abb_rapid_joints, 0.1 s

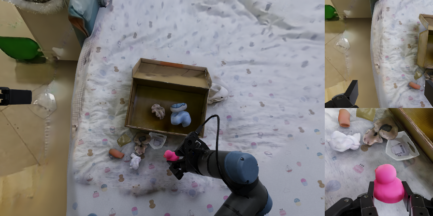R joints -41 -105 -149 21 97 -3, 370 -20 79, 29 53 -80, 82 -56 -7, 39. L joints -46 -53 -110 -85 69 39, 377 349 460, 50 -1 -86, 0 -100 1, 88. Camera 118 9 921, 47 2 -88, 5 -100 0
T_ROB_R: MoveAbsJ [-40.7,-104.7,-149.3,21.0,97.1,-3.3], vmax, fine, tool0;
T_ROB_R: g_MoveTo 38.8;
T_ROB_L: MoveAbsJ [-46.0,-53.1,-109.9,-84.5,69.4,39.2], vmax, fine, tool0;
T_ROB_L: g_MoveTo 87.6;

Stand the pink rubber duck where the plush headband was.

T_ROB_R: MoveAbsJ [-44.1,-114.4,-152.4,40.2,100.4,-5.1], vmax, fine, tool0;
T_ROB_R: g_MoveTo 0.4;
